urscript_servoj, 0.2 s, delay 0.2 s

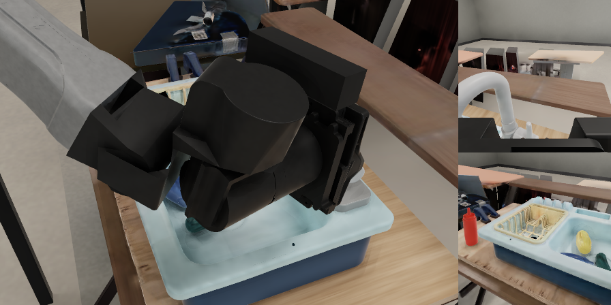R joints -43 118 83 18 -62 -14, 480 -252 160, 93 34 -14, 34 -94 -2, 26. Camera 240 -541 460, 28 72 -63, 93 -37 -1
servoj([-0.7554, 2.0597, 1.4462, 0.3143, -1.0845, -0.2453])
rq_move(166)

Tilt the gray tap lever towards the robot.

servoj([-0.6955, 2.1276, 1.5361, 0.3096, -1.0816, -0.2409])
rq_move(162)
